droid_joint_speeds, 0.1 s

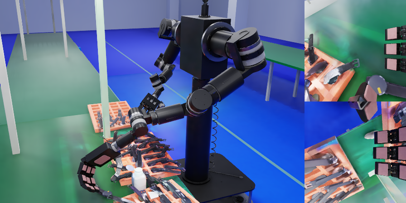R joints 103 -60 -139 -95 -38 -8 33, 316 -188 82, -5 64 -77, 100 9 2, 45, tips -26 92 160, -31 136 164, -36 158 141, -33 178 115. L joints 26 85 127 20 121 28 80, 723 439 82, -15 -16 -98, -92 -33 19, 70, tips -24 -97 160, -14 -169 179, -20 -193 155, -20 -210 125. Camera 940 1680 945, -32 -88 -34, -94 34 0

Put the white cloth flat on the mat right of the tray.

[0.00, 0.00, 0.00, 0.00, 0.00, 0.00, 0.00, 0.62, 0.000, 0.000, 0.000, 0.000, 0.000, 0.000, 0.000, 0.000, 0.000, 0.000, 0.000, 0.000, -0.03, 0.02, 0.03, -0.07, -0.09, -0.03, 0.07, 0.43, 0.000, 0.000, 0.000, 0.000, 0.000, 0.000, 0.000, 0.000, 0.000, 0.000, 0.000, 0.000]
